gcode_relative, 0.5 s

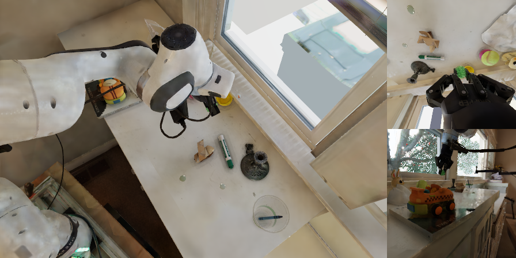R 570 -125 130, 28 -11 -95, 47 88 4, 29. Camera 203 -356 811, 35 29 -89, 65 -76 1

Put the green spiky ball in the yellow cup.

G91 G1 X54.8 Y19.4 Z-25.2 A-2.2 B-1.7 C7.9 S0.1
